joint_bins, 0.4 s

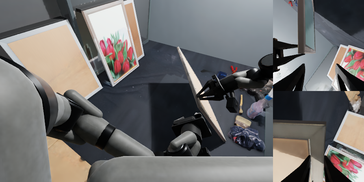R joints -31 67 -32 -97 -65 -69 1, 443 -211 309, 6 71 -70, 2 70 71, 20. L joints -44 15 -113 -113 -122 57 -79, 342 -142 305, 83 -34 -43, 3 80 -59, 47. Torso joints 14. Base. Camera 64 60 734, 69 0 -72, 0 -100 0

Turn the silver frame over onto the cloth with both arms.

128 128 128 128 128 128 128 0 148 96 131 166 135 128 127 135 128 128 128 128
